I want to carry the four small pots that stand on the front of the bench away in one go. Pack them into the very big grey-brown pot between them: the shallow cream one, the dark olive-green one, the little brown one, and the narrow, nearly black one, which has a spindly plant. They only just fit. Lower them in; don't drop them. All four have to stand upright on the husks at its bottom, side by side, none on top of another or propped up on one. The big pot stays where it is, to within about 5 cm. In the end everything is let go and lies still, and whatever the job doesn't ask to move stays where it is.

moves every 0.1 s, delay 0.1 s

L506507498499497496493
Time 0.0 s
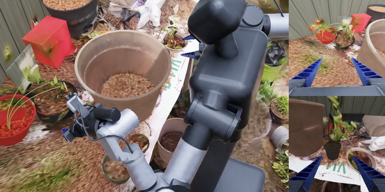C553 R544784536405527515515497599104e659722501 L435752411436556552563500578103e513756346

L513514496497493491493
L518518495496491488485
L520519495497491488489e496485488
L521521494497491487484e498481484
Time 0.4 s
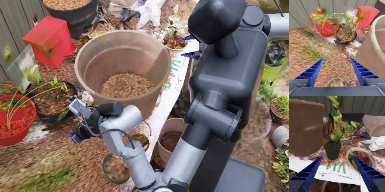C553 R544784536405527515515497599104e659722501 L440758409439566543553494584090e512754346

L522523493497491486489
L522523494498491485483
L522522495498491485488e497484490
L522521494499491485484e499481486
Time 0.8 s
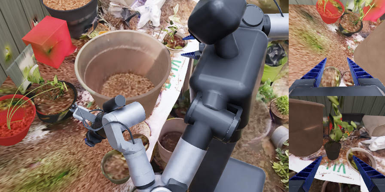C553 R544784536405527515515497599104e659722501 L449767407449579533538486591069e511750342

L523522492499491485489
L525522493500491485485
L526521494502492485490e506490489
L528520495503492485487e509487485
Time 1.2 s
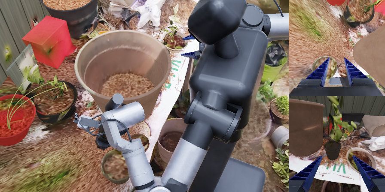C553 R544784536405527515515497599104e659722501 L460776405464589528522479595050e511746339

L528519492501491485491
L531518494503491484489
L532516495504492484493e515493487
L518509496502495491500e509483485
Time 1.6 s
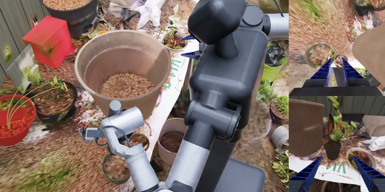C553 R544784536405527515515497599104e659722501 L472783403481594529504471596035e516744335

L519507495502495492495
L531508497504493488500
L524507497503495491500e514489488
L522510499503496493500e514487487
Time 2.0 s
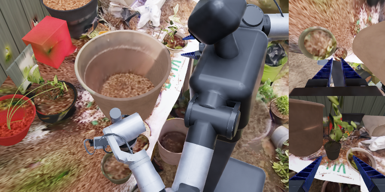C553 R544784536405527515515497599104e659722501 L482787402492594532492467594029e521741330

L527515499503495491500
L527514501503496491500
L514515503502498495500
L506517505e505501499
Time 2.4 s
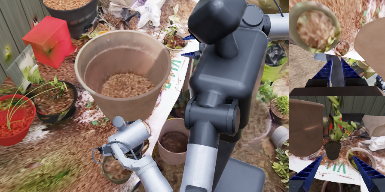C553 R544784536405527515515497599104e659722501 L491792402500593536484465592029e527740327

L504516504e503500499
L503513502
L502511503
L502509503501499499500
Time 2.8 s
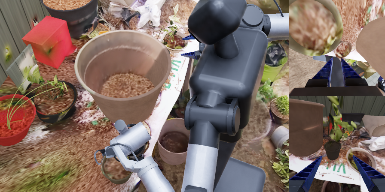C553 R544784536405527515515497599104e659722501 L493798403501593536483465592029e528741327

L501506502
L501506501
L501506501
L501506501
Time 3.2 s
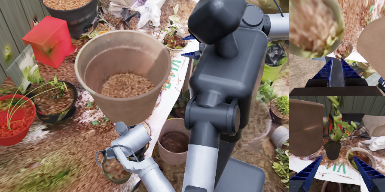C553 R544784536405527515515497599104e659722501 L493800404501593537482464592029e529742328

L501506502
L501504501
hold
hold
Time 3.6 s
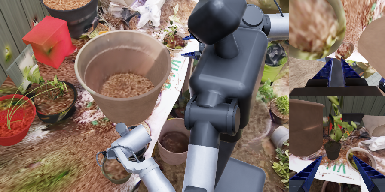C553 R544784536405527515515497599104e659722501 L494802404502593537482464592029e530743328

hold
L501510502500499500500
L502519503500498500500
L504521505
L503520506
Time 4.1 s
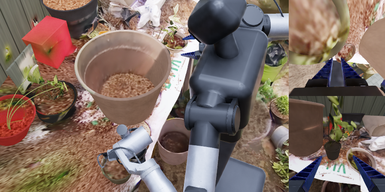C553 R544784536405527515515497599104e659722501 L494807405501593537481464591029e531745329

L501513506
L501508504
L500503502500500500472
L500501501500500500472
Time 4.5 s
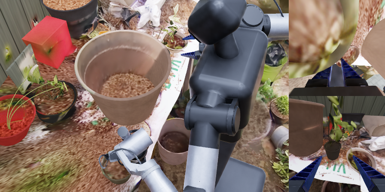C553 R544784536405527515515497599104e659722501 L494812407501593537481464591023e531748330

L501502497499500500484
L501501496499500500487
L501501497499500499487
L501501497499500499487
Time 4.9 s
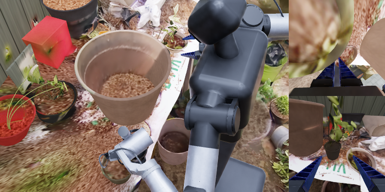C553 R544784536405527515515497599104e659722501 L494811408500593538481463591014e532748331

L501502497
L502502497
L502493496
L502485496
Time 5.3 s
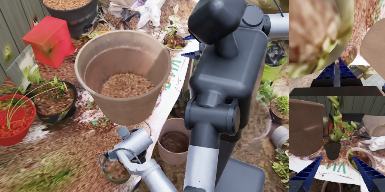C553 R544784536405527515515497599104e659722501 L494811408501593538480463591011e531748330

L501477495499500500493
L501471497500500501495
L502467494500500501495
L503465492500500501495
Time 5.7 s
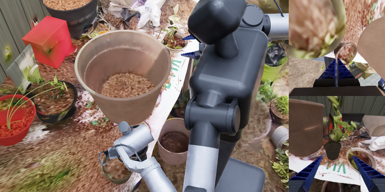C553 R544784536405527515515497599104e659722501 L495801406501593537480464591006e530744328

L500479494
L499494498
hold
hold
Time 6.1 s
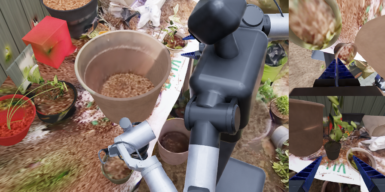C553 R544784536405527515515497599104e659722501 L495794404500593537480464591006e530740326

hold
L501482500500503500495
L502465500501506501495
L498452501502507503495
L499446500501507503495
L498444500501507504495e482462495
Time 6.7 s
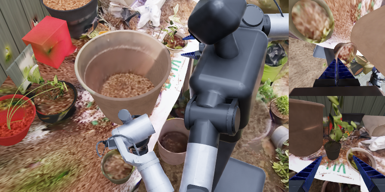C553 R544784536405527515515497599104e659722501 L497779404504592538487463592006e525734326

L498444500502508504495e485458496
L498445501502508503495
L498444502502507502495
L497444508502507503495
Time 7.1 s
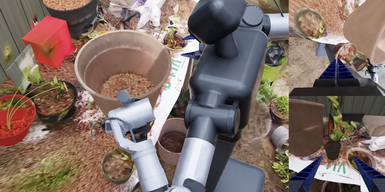C553 R544784536405527515515497599104e659722501 L498759404506592539498461592006e519720325

L497445512503508503495e488451507
L497448521503508502495e492442511
L496452529502507502495
L496468532502506502495
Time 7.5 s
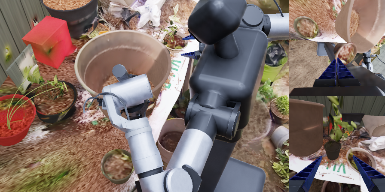C553 R544784536405527515515497599104e659722501 L498734411509591541512458590006e513698329

L496481533501504501495
L497487533500503500495
L497492520
L496499520500501500495
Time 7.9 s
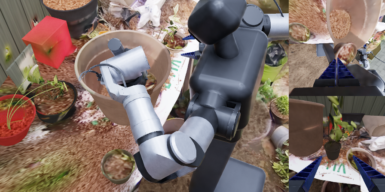C553 R544784536405527515515497599104e659722501 L497726424510590542519457588006e513676338

L497502530
L496503535500501500495
L497501521
L496504521501503500495
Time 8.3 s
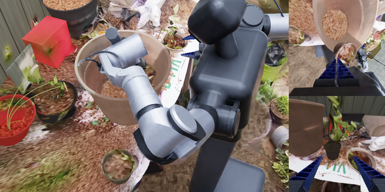C553 R544784536405527515515497599104e659722501 L497727435511590542521457588006e513666348

L496508530501506500495
L495511534500506500495
L494515531500509500495
L493519529500512500495
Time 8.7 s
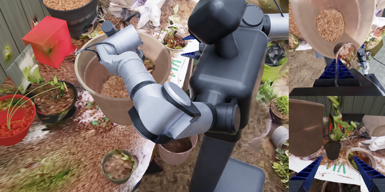C553 R544784536405527515515497599104e659722501 L495731446515590541530457585006e509661360

L494518524500510499495
L494520520501512499495
L493525519501516500495
L493528516500517500495
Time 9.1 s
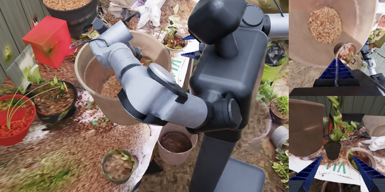C553 R544784536405527515515497599104e659722501 L493740456523590537546457577006e502662374

L494528512500517499495
L494528510500517499495e478523524
L494528509500517500495
L495529510501517500495
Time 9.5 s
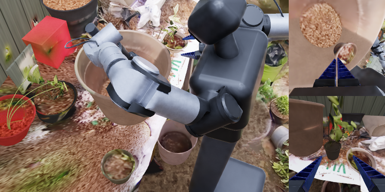C553 R544784536405527515515497599104e659722501 L491752460532590529565457562006e493669386

L495531509500517500495
L496530506500511499495
L498527503500505499495
L498523501500503500495
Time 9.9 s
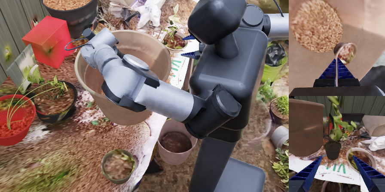C553 R544784536405527515515497599104e659722501 L490765463538590522576456548006e488678395

L499514501
L499511501e494512498
L499511501e494512496
L501510501
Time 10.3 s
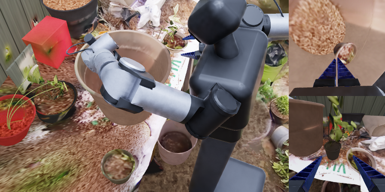C553 R544784536405527515515497599104e659722501 L490772463538590521578457546006e486682397

L500508500
L500507500
L500506500
L500506500
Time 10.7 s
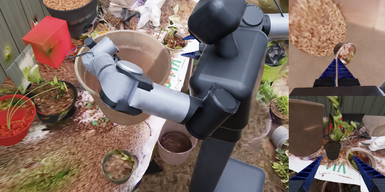C553 R544784536405527515515497599104e659722501 L490775463538590521577456546006e485685396

L500506500
L501506500e496508497
L500504500e496508496
hold
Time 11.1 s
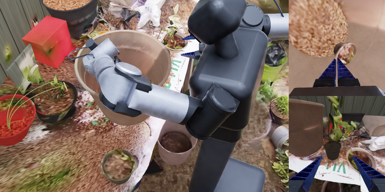C553 R544784536405527515515497599104e659722501 L490777463538590521577457546006e484686396

hold
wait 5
L500502499
L500505499
L500506499
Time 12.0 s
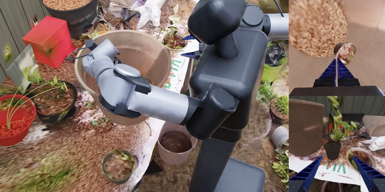C553 R544784536405527515515497599104e659722501 L490778463538590521577456546006e483687396

L501504499
L501505499
L501506499
L501508499
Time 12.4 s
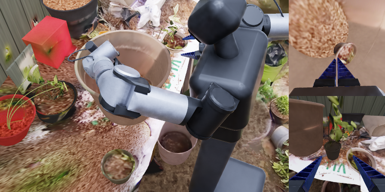C553 R544784536405527515515497599104e659722501 L489779463538590522577456546006e483688395

L502505499e497507496
L502505499e497508495
L502505500
L501506499
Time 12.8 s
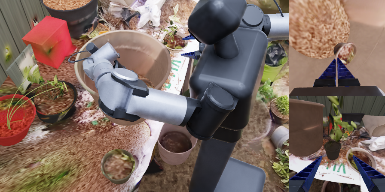C553 R544784536405527515515497599104e659722501 L490781462538590521577456546006e482691395

L501504500
L501504500
L501506499
L501508499
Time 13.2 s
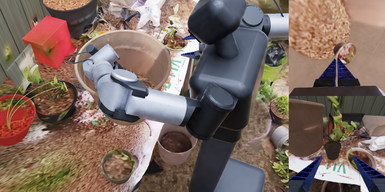C553 R544784536405527515515497599104e659722501 L489783462538590522577456546006e482692394

L502505500
L502505500
L501506500e498507497
L501508500e497508497
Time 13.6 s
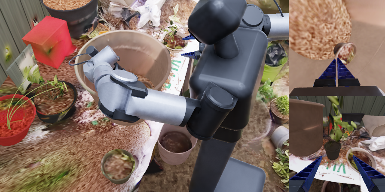C553 R544784536405527515515497599104e659722501 L489785462538590521577456546006e482693394

L502504501
L501504501
L502505501
L502506500
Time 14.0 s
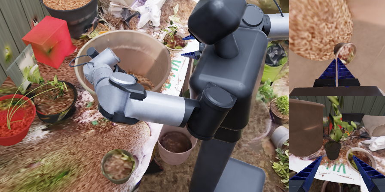C553 R544784536405527515515497599104e659722501 L489787462538590521577456546006e481695394

L501505500
L501505500
L501506500
L501507500e498508497
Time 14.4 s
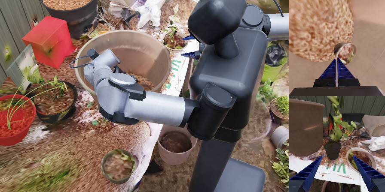C553 R544784536405527515515497599104e659722501 L489788462538590521577456546006e481696394

L501505500e498507497
L504503500
L504503499
L504503499
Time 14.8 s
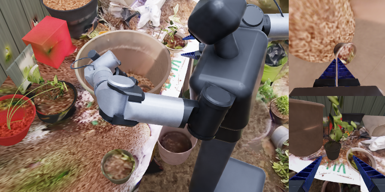C553 R544784536405527515515497599104e659722501 L490790462538590521577456546006e480698394

L503503498
L504503498
L503503499
L502504499
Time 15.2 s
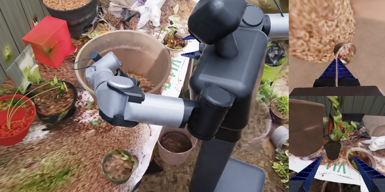C553 R544784536405527515515497599104e659722501 L491791461538590521577456546006e480698393

L501504500e499505496
L501504500
L502503501
L500503500
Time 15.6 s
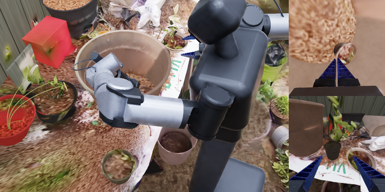C553 R544784536405527515515497599104e659722501 L491792461538590521577456546006e480700393

L501502500
hold
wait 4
L501502500
L501503500
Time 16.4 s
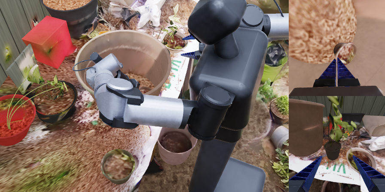C553 R544784536405527515515497599104e659722501 L491793461538590521577456546006e480700393

L500503500
L500503500
L500502500
L500502500
L500500500
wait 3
L500500500500500500518
L500500500500500500518
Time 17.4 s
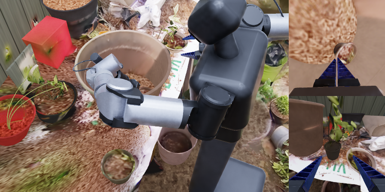C553 R544784536405527515515497599104e659722501 L491793461538590521577456546007e480700393

L500500500500500500514
hold
hold
hold
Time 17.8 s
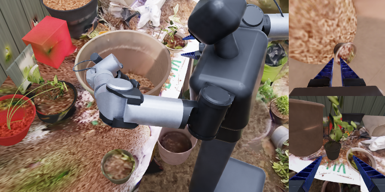C553 R544784536405527515515497599104e659722501 L491793461538590521577456546023e480700393

hold
L497489498
L493478496
L490467496500500499500
L490462496500501499500
L489455496501502497500
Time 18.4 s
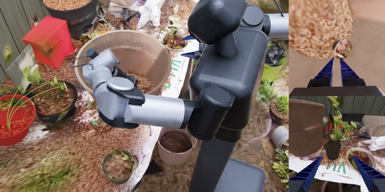C553 R544784536405527515515497599104e659722501 L489784459540589520577455546023e480696391

L490450496501503494500
L490447496500504493500
L491446497500504493500
L491447495501503494500
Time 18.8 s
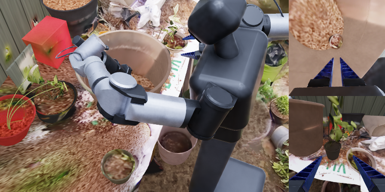C553 R544784536405527515515497599104e659722501 L486763457549585517575448541023e482691392

L490447491501502495500
L490455479501496499500
L490463470501491503500
L492479463500488507500
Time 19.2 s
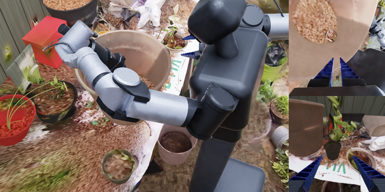C553 R544784536405527515515497599104e659722501 L483743450553583519572445542023e484686389

L496493464500487509500
L499500476500492506500
L499502477500492506500
L497504470499488509500e521491457
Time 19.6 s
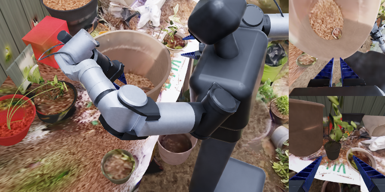C553 R544784536405527515515497599104e659722501 L481740438540588527569452554023e489680370

L497504466499487509500e524493455
L499504472499490508500
L499503477499492506500
L500501488500496503500
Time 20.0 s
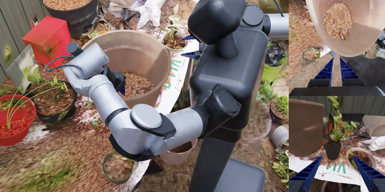C553 R544784536405527515515497599104e659722501 L479741426524592531564461566023e497678354

L500501490500497503500
L498502488499495504500
L499501488499495503500
L499501491499497502500
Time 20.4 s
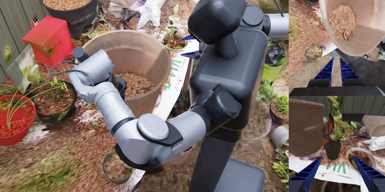C553 R544784536405527515515497599104e659722501 L479742421518593532562464570023e500679348

L499501492500497502500
L499501493500497502500
L499501494
L499500494500498502500
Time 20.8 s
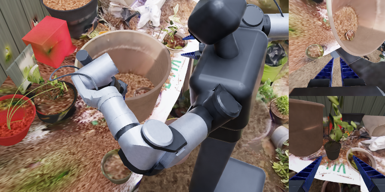C553 R544784536405527515515497599104e659722501 L478742419514594532560466573023e503680345

L499500493499497502500
L500500495
L500500498
hold
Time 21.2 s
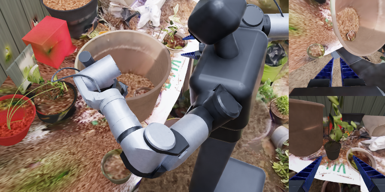C553 R544784536405527515515497599104e659722501 L478742417512594532559468574023e504681343

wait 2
R502502506498503498492
R503503512496506497492
R504503513496507497495
R502502508498505498500
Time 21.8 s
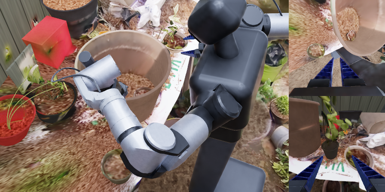C553 R545785540407531519520500598096e659721501 L478742417511594531559468574023e504681343

R502502508497505498489
R503502512495507497489
R504502513495507497494
R504502513496507497500
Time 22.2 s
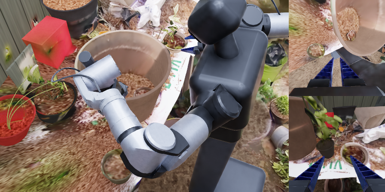C553 R546787544410536526529505596086e659721502 L478742417511594531559468574023e504681343

R502502508497505498500
R502502508497504498488
R503503512496506498488
R503502514495507498494
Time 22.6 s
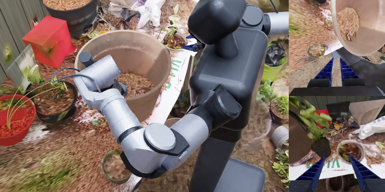C553 R548788549414541531538509592078e659720503 L478742417511594531559468574023e504681343

R503502513495507498500
R501501508497504498500
R501501508497504499489
R502502512495506499489
